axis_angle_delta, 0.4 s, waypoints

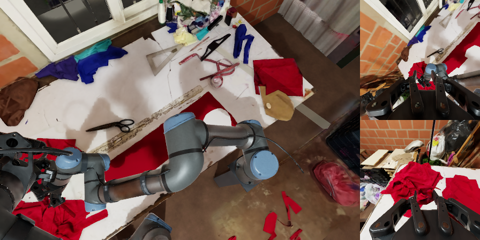R 399 512 172, -10 74 -66, 99 14 0, 46. L 373 275 622, 59 1 -81, -60 -66 -45, 45. Camera 102 30 1112, 28 -19 -94, -56 -83 0

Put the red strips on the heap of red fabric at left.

right position: -4.3 10.8 -4.0; rotation: 0.28 0.00 0.96 2.8; gripper: 0.6
left position: 0.0 0.0 0.0; rotation: -0.55 -0.26 -0.79 0.1; gripper: 4.5
